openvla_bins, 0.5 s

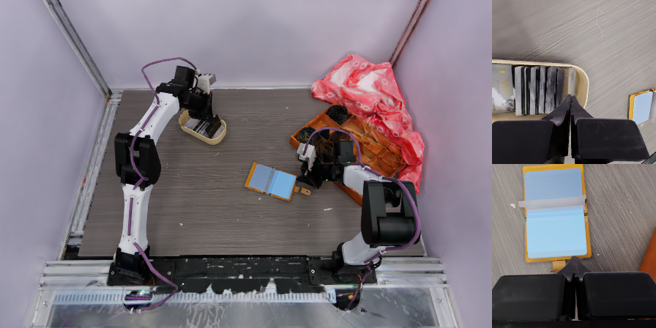R 183 49 1033, -75 1 66, 39 -80 46, 0. L -127 -166 1100, 50 5 86, 84 21 -50, 0. Camera 966, -2 -49 -87

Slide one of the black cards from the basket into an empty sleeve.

128 128 128 128 128 128 0 128 128 128 127 128 128 0
